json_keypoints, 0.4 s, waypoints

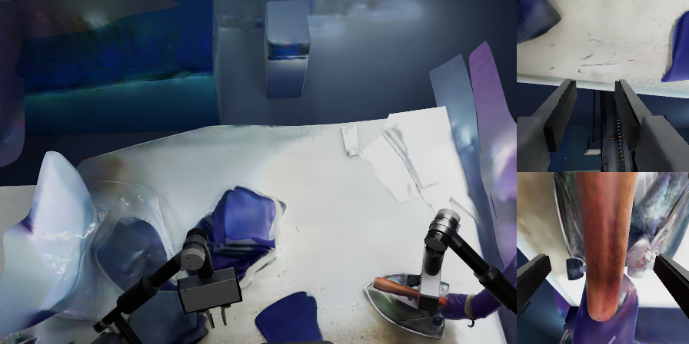R 259 -418 113, -25 -19 -95, 93 -33 -18, 76. L 214 157 110, -55 -10 -83, 18 -98 0, 26. Camera 57 46 1337, 44 -1 -90, -4 -100 -1
{"right": {"points": [289.2, -394.6, 226.5, 214.4, -402.0, 121.4, 302.9, -433.9, 104.2]}, "left": {"points": [279.2, 169.7, 209.2, 217.8, 134.5, 109.6, 209.4, 180.2, 109.5]}}

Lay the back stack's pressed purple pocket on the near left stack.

{"right": {"points": [304.8, -385.0, 283.0, 230.7, -390.6, 177.3, 319.4, -422.5, 160.3]}, "left": {"points": [279.7, 168.7, 208.3, 218.3, 133.7, 108.6, 210.0, 179.0, 108.5]}}
